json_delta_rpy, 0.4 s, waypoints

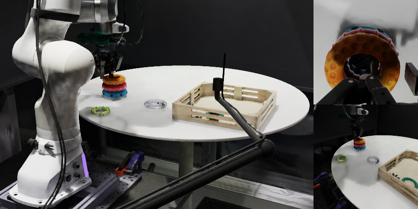R 516 181 73, 0 0 -100, 0 100 0, 37. Camera -813 -697 503, 85 42 -32, 45 -89 0

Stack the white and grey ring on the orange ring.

{"arm": {"position": {"x": -8.4, "y": -30.4, "z": 52.9}, "rotation": {"roll": -0.3, "pitch": 0.3, "yaw": 0.0}, "grip": 0.44}}
